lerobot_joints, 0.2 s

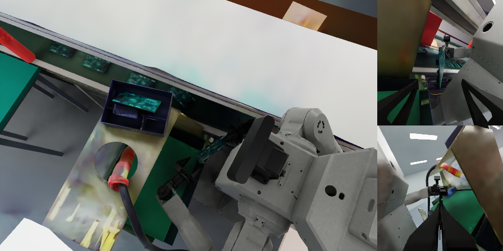R joints 52 0 -12 118 -35 3 79, 187 -140 204, 50 81 30, 83 -36 -42, 2. L joints -19 29 -13 -115 18 22 83, 260 50 200, -28 -95 -11, -89 21 39, 89. Camera 244 141 1275, 13 -23 -96, -86 -51 0
{"right_j1.pos": 52.1, "right_j2.pos": -0.4, "right_j3.pos": -12.3, "right_j4.pos": 117.8, "right_j5.pos": -34.7, "right_j6.pos": 2.7, "right_j7.pos": 79.2, "right_grip.pos": 2, "left_j1.pos": -18.6, "left_j2.pos": 29.4, "left_j3.pos": -13.1, "left_j4.pos": -114.8, "left_j5.pos": 17.9, "left_j6.pos": 21.8, "left_j7.pos": 83.4, "left_grip.pos": 99}

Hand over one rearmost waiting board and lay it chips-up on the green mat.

{"right_j1.pos": 52.1, "right_j2.pos": -0.4, "right_j3.pos": -12.3, "right_j4.pos": 117.8, "right_j5.pos": -34.7, "right_j6.pos": 2.7, "right_j7.pos": 79.2, "right_grip.pos": 0, "left_j1.pos": -13.1, "left_j2.pos": 30.1, "left_j3.pos": -19.5, "left_j4.pos": -111.9, "left_j5.pos": 19.2, "left_j6.pos": 21.9, "left_j7.pos": 84.9, "left_grip.pos": 100}
